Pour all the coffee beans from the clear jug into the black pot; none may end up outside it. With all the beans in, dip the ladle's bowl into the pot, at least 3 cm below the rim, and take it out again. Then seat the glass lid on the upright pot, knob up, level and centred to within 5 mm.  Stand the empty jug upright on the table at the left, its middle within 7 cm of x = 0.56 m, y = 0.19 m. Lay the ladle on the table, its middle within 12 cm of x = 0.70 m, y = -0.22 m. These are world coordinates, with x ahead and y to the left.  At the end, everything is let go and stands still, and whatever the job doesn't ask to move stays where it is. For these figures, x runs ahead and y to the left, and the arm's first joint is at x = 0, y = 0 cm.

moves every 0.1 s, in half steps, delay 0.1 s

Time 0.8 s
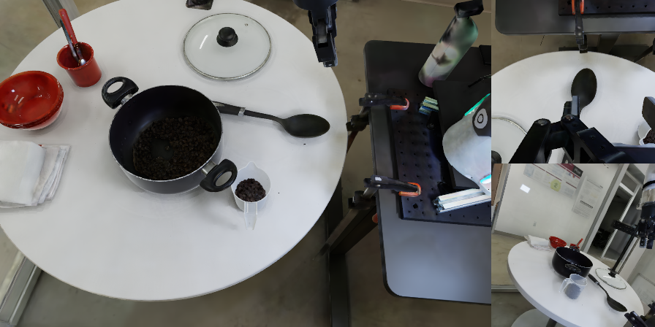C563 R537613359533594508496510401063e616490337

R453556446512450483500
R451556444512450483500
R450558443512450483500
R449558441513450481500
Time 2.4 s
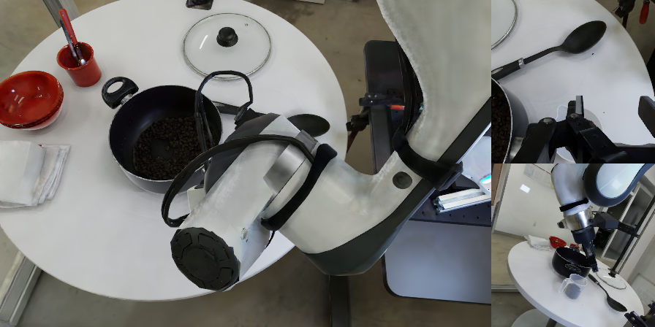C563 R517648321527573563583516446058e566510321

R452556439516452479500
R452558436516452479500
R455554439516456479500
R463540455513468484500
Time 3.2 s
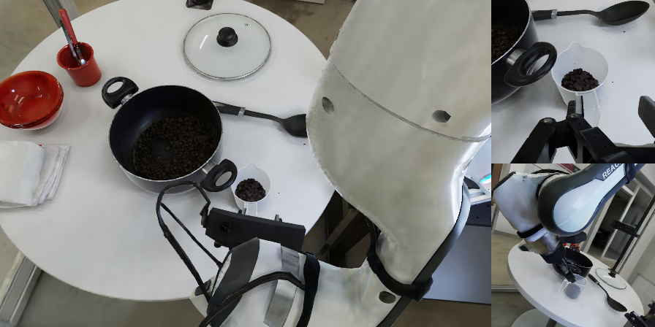C563 R509663305510562578598506483058e554528307

R478514479508484491500
R480510482508486494500
R480508485508486494500
R481506487508486494500
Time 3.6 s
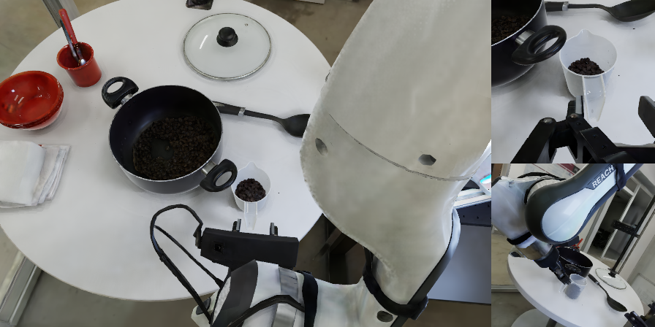C563 R507666302506560580599503490058e553532304

R483506486508486494500
R483508486506488495500
R485504489506490495500
R488500495505494496500
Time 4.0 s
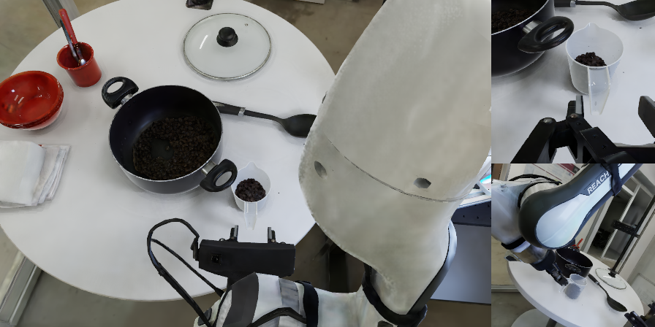C563 R506668300503559581600501495058e552534302

R489496499506494498500
R489494499504496499500
R490492500504496499500
R490492500
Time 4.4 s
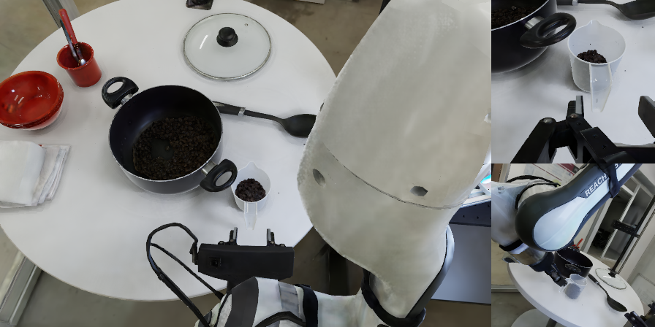C563 R505668300503559581600501496058e552535302

R492494499
R494496499
hold
hold
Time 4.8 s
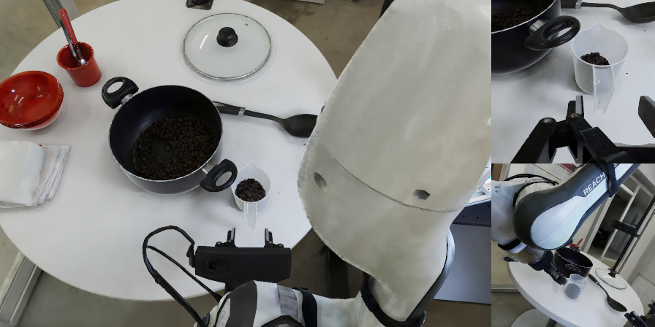C563 R504668300502558582600500498058e552536301

hold
hold
hold
hold
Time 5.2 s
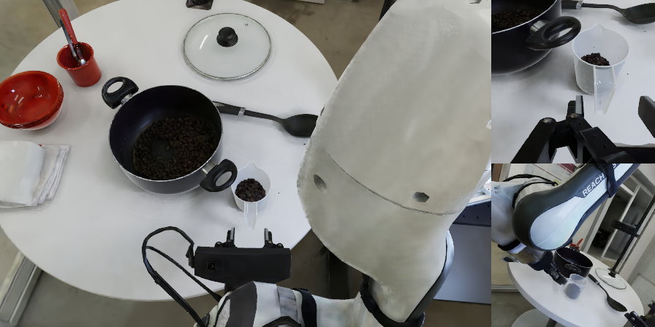C563 R504668300502557582600500498058e552536301

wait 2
R505514522
R508526545
R509534555
R511538554
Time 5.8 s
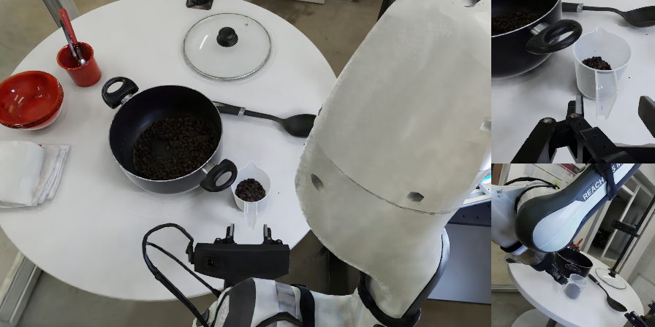C563 R504668303502556583600500498058e552536301

R510536544
R509532536494500502500
R510530531494500502500
R511530530494500502500
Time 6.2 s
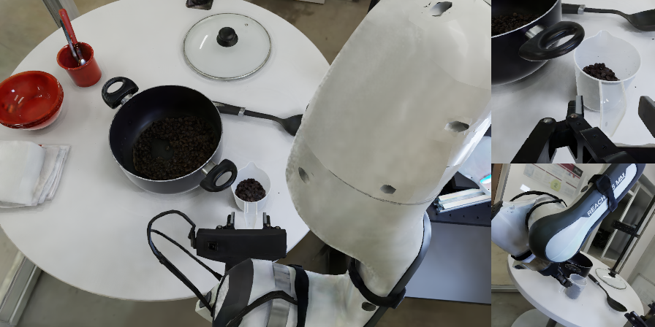C563 R504673310502555584600499499058e550538302

R511524520493502504500
R510518512493502504500
R509514505493502504500
R510510502493502504500
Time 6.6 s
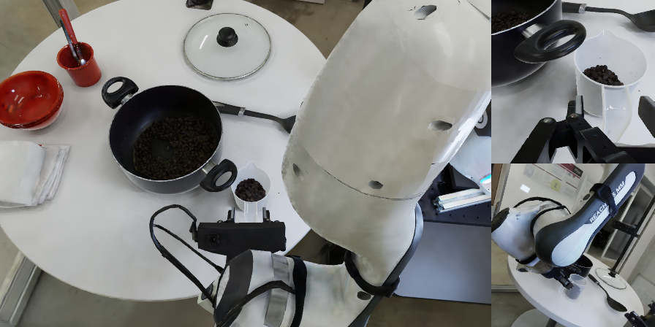C563 R504675313501555584600498500058e550538303

R511510501493502504460
R511510501493502504460
R510506502495504504460
R507500502497502503460
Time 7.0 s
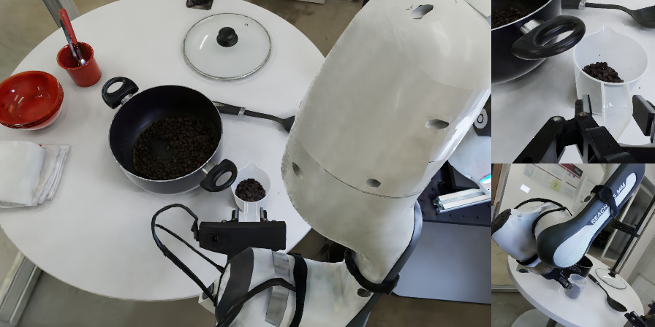C563 R504676313501556583600499499040e549538304

R504496499497502503464
R503494497498500501474
R502494496498500501477
R503494497500500500477
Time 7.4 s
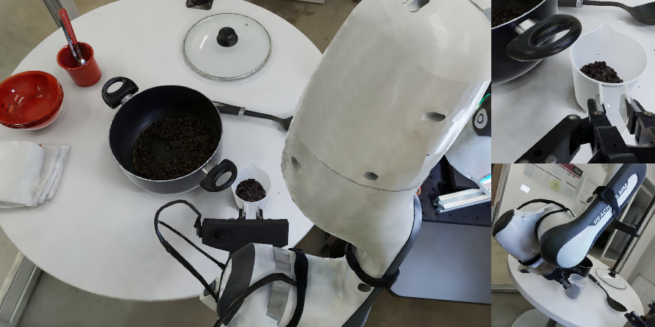C563 R505676313501557582600500498023e549538304

R502496499500500500477
hold
hold
hold
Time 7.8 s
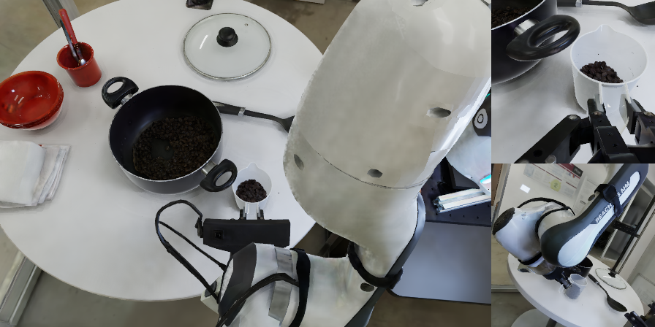C563 R505676313501558582600500499023e550537305

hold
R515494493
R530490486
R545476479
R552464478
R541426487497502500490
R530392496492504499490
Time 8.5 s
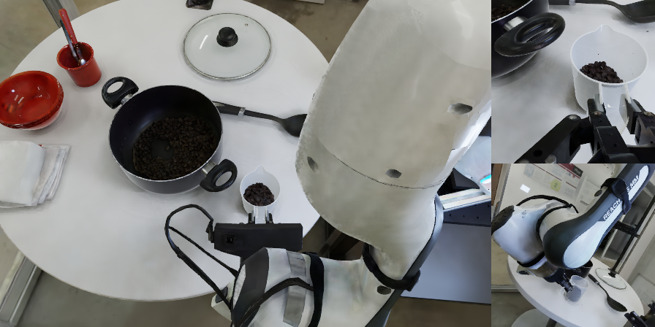C563 R510674310500559581600500499023e552533305

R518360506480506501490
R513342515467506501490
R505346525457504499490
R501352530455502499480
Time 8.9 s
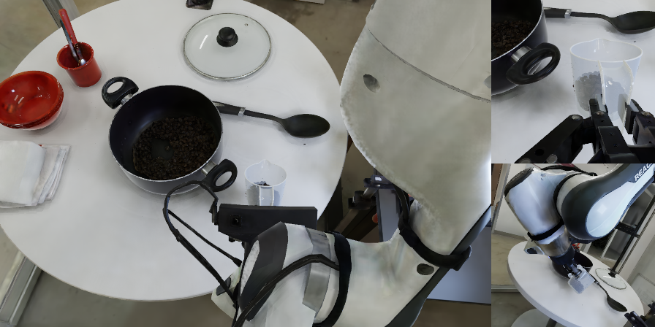C563 R511657309501566575600503496014e560519311

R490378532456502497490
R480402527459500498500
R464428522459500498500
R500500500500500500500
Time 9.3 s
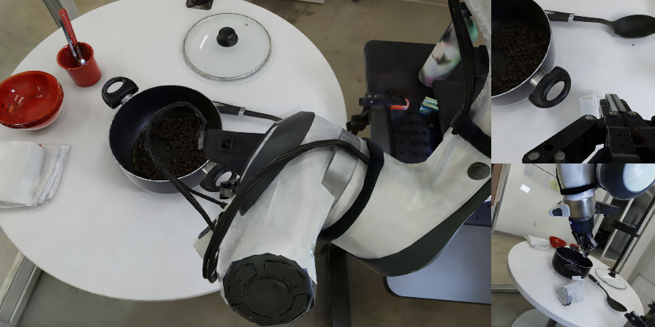C563 R507639314502580560600503493000e575502323

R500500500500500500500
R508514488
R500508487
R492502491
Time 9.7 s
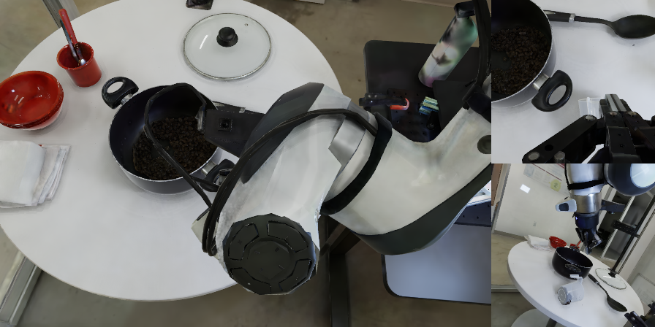C563 R508637316501581558600504493000e579500325

R491502489
R491502489
R505518491487502500514
R519532492472502500514
R529548504459504500523
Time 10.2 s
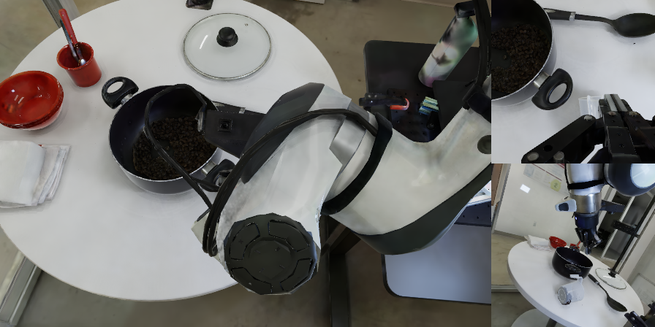C563 R508638315501583556600504493006e579500325

R535550520450504500513
R527544540448502499517
R518538547446502501509
R505534556444500502509
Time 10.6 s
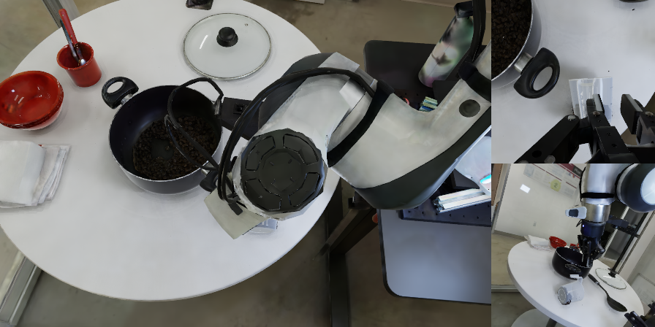C563 R512647317502594535599502489028e580499330

R494532559444500502500
R485534564446500503500
R479534566446500503500
R482542554446498503500
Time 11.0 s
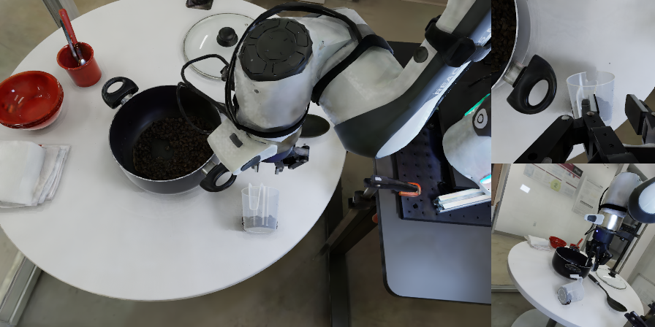C563 R512653326502600507599499486034e580499338

R485548541444498505500
R490554526445498506500
R494558515444500507500
R500560500443500506500
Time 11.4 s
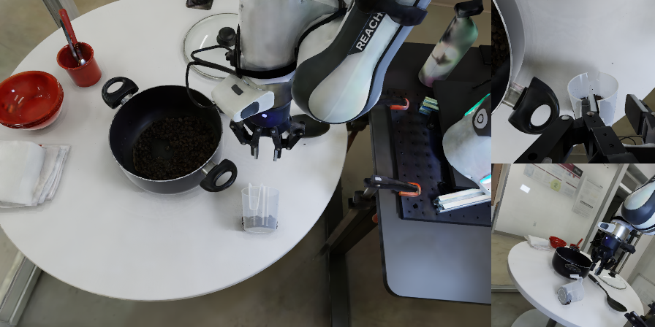C563 R513658334502598481599495485034e577502352

R501560489441500507500
R489544483455500508500
R488538476458500509500
R487530472462500508500
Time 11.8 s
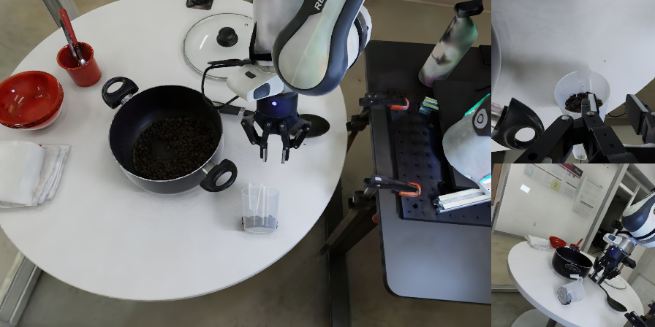C563 R517666335501591459598492485034e576510371

R491526471467500507500
R492522475469500507500
R489516480477500506500
R487512485479500507500
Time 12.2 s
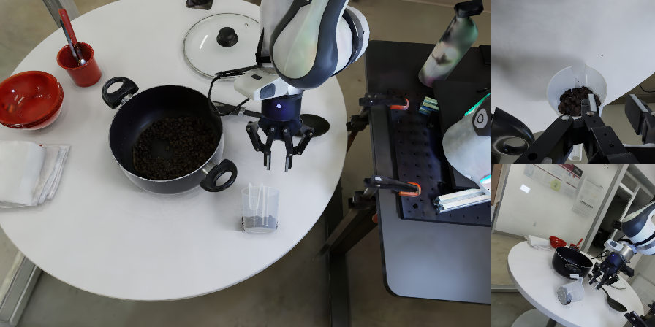C563 R519670333500585447598491485034e576518382

R487510485481498505500
R490508485481498505500
R493508485481498505500
R491508486481498505500
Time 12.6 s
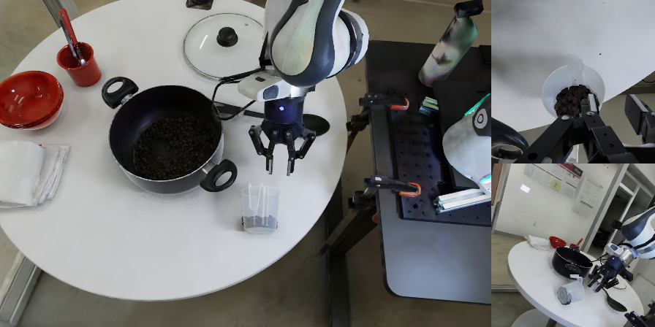C563 R520672331499581442598491485034e577522387

R488504489484498506500
R485500491487498506500
R484498493490498503500
R483496496491498505500
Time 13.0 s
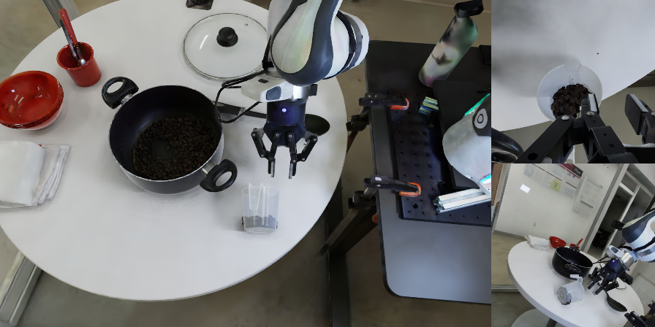C563 R521674330498579439598490485034e577525391

R483496496493498504500
R485494497493498504500
R487496497494498502500
R492498499
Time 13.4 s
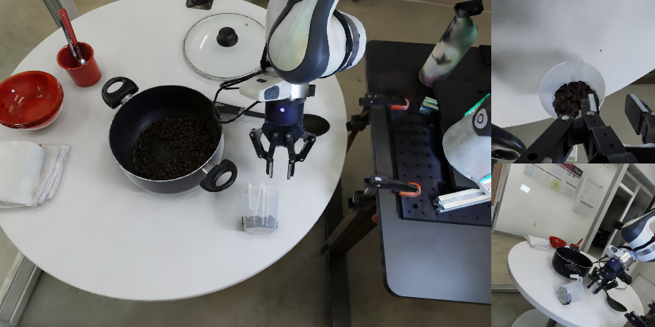C563 R520673330498578437598491485034e577526391

R494500499
hold
hold
hold
